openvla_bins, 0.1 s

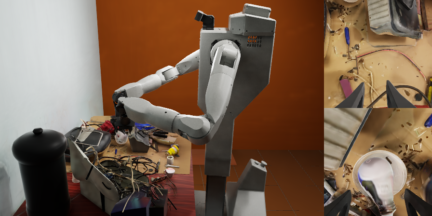R -260 136 1984, 5 96 28, -81 20 -55, 68. L -192 135 1721, 3 71 71, 100 0 -4, 27. Camera 901, 0 -94 -34

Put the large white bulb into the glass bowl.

127 127 128 128 128 128 194 128 128 128 128 128 128 79
